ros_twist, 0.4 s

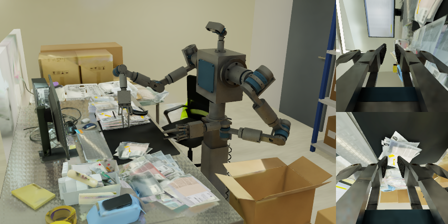R 571 -105 143, 8 44 -89, -98 20 1, 26. L 416 185 176, 99 -7 -7, -7 1 -100, 24. Camera 953 1672 886, -33 -88 -34, -94 35 0

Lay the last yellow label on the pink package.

right_twist: {linear: {x: -0.006, y: -0.044, z: 0.029}, angular: {x: 0.00, y: 0.00, z: 0.00}}
right_gripper: {position: 0.027}
left_twist: {linear: {x: 0.000, y: 0.000, z: 0.000}, angular: {x: 0.00, y: 0.00, z: 0.00}}
left_gripper: {position: 0.025}
